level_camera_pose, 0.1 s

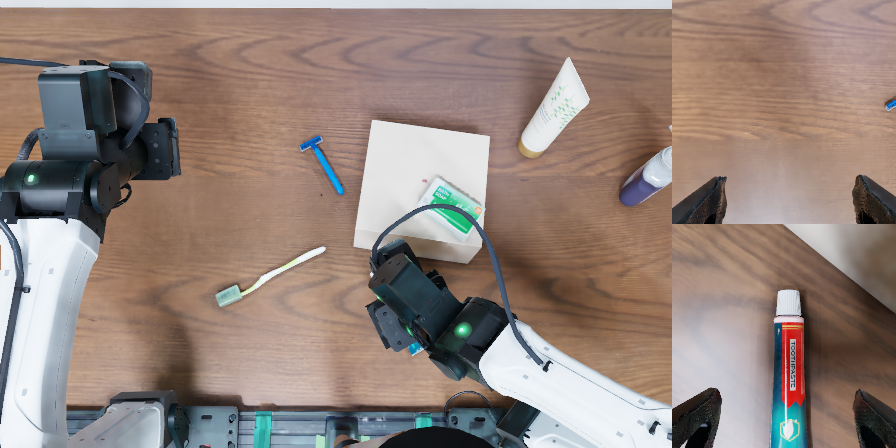R 94 825 166, -20 91 38, 88 -1 48, 64. L -236 642 340, 2 77 64, 100 -1 -1, 61. Camera 895, 0 94 33, 100 0 0
R523706291480591538588499548064 L441660335502577564600499499061

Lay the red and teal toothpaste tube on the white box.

R523708292480591537587500549064 L441660335502577564600499499060
